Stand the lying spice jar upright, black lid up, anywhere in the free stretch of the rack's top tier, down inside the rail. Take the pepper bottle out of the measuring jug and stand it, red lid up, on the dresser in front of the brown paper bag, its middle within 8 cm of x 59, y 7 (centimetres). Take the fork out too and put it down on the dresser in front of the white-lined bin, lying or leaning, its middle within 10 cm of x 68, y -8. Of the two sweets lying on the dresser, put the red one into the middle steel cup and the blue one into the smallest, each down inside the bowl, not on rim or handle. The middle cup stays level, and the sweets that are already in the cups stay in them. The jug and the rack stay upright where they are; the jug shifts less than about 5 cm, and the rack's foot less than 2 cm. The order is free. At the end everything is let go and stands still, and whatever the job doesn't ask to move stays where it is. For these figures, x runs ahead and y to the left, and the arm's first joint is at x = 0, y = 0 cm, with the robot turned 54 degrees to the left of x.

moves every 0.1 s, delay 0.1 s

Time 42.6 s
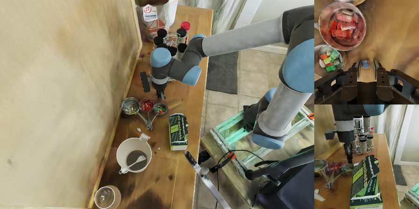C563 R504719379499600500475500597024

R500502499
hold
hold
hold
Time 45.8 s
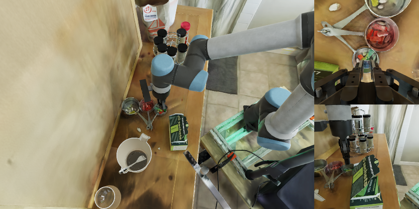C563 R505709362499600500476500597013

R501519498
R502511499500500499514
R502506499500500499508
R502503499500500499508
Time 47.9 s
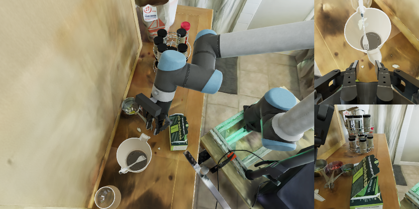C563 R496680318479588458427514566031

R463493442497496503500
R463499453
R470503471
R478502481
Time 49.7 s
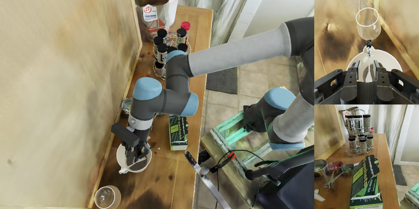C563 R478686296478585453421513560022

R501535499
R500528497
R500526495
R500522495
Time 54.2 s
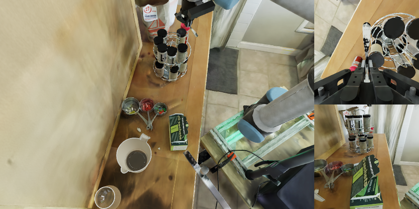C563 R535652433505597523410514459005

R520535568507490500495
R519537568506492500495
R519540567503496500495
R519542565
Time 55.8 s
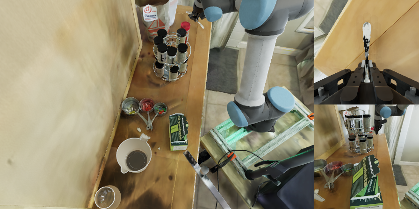C563 R560714511502594533416519449005

R501510501
R501505501
R500501501500500500523
R500501501500500500523
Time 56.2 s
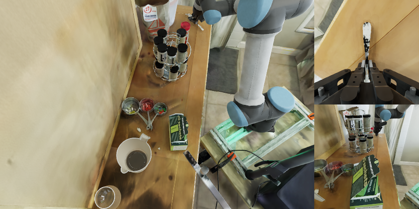C563 R561717512502594533416519449005

R501500501500500500523
R501500501500500500511
hold
hold
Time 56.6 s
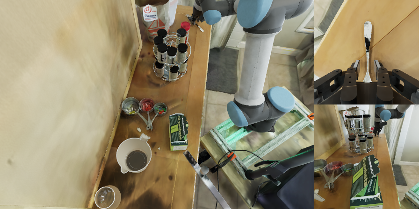C563 R561718512502595533416519449028

hold
R500491500
R501482500
R505464499500500500526
R508451499501500500526
R511447499501500500540
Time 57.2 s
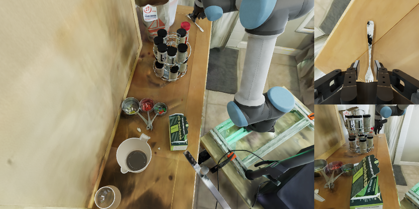C563 R562710511502595532416519449035

R511452499501500500536
R509465499500500500532
R506474499500500500521
R503487500500500500509
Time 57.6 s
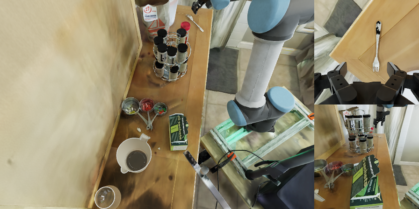C563 R565695511502595533416519449080

R502493500
R500497500
R500497500
hold
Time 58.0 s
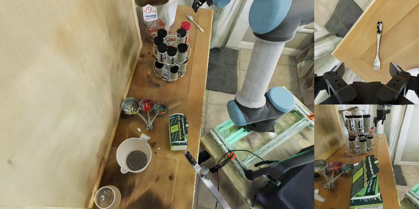C563 R566693511502595533416519449085

hold
hold
hold
hold
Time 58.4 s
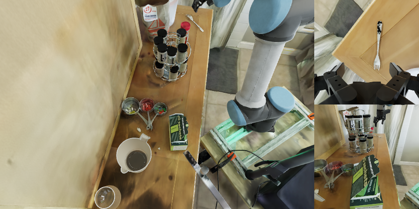C563 R566692511502594533416519449085

hold
hold
hold
hold
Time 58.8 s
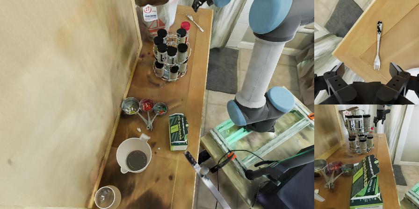C563 R566692511502594533416519449085

hold
hold
hold
hold
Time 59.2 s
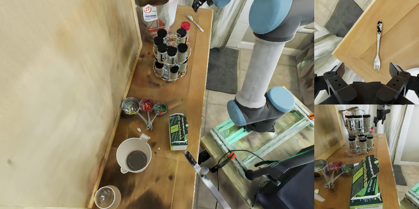C563 R566692511502594533416519449085

done
